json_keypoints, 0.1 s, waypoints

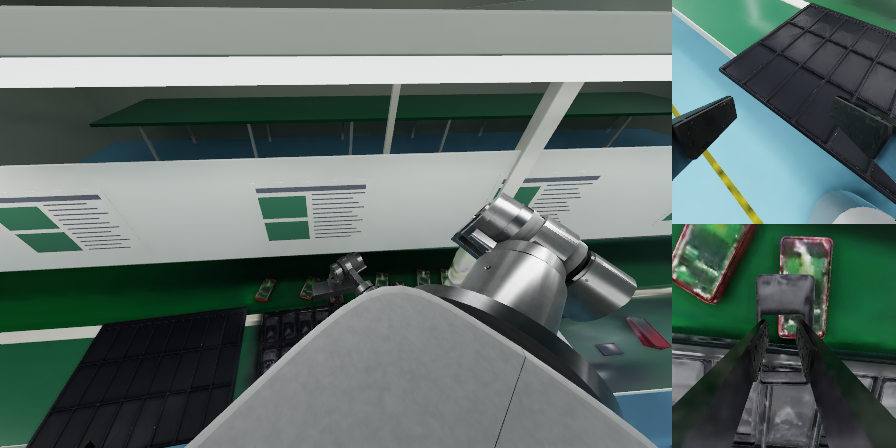R 439 -419 36, 25 -16 -96, -52 -86 1, 26. L 548 419 98, 73 0 -69, 2 -100 1, 94. Base. Head -45 41. Camera 41 -41 942, 53 -54 -66, -71 -71 0
{"right": {"points": [408.7, -399.8, 151.0, 450.5, -399.3, 36.1, 426.7, -438.8, 36.6]}, "left": {"points": [460.6, 418.9, 180.2, 548.7, 362.4, 98.2, 546.9, 476.4, 97.1]}, "base": [0.0, 0.0, 0.000], "head": [-0.783, 0.717]}

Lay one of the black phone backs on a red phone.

{"right": {"points": [433.4, -409.4, 152.3, 479.1, -405.9, 38.2, 451.8, -452.1, 38.5]}, "left": {"points": [460.6, 418.8, 180.1, 548.6, 362.4, 98.2, 546.8, 476.3, 97.0]}, "base": [-0.1, 0.0, 0.001], "head": [-0.781, 0.717]}
